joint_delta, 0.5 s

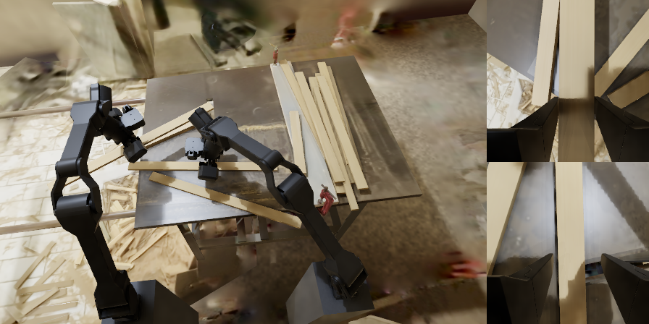R joints 38 142 129 -55 -7 -44, 434 66 45, 21 32 -92, 97 -15 17, 47. L joints 3 120 111 -63 14 61, 479 283 129, 31 -22 -93, -84 -51 -16, 29. Camera -139 -27 900, 54 -3 -84, -10 -99 -2

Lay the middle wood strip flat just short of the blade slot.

R503489487509510503501 L500500501499500500490
